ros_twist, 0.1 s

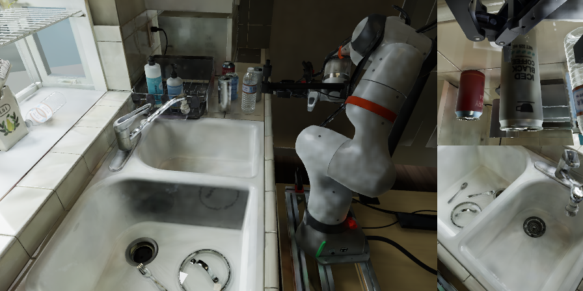R 148 -623 83, 97 -21 -8, 21 98 1, 71. Camera 247 604 657, 9 -80 -60, -99 -11 0

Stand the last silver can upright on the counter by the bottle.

twist: {linear: {x: -0.018, y: 0.023, z: 0.009}, angular: {x: 0.00, y: 0.00, z: 0.00}}
gripper: {position: 0.070}
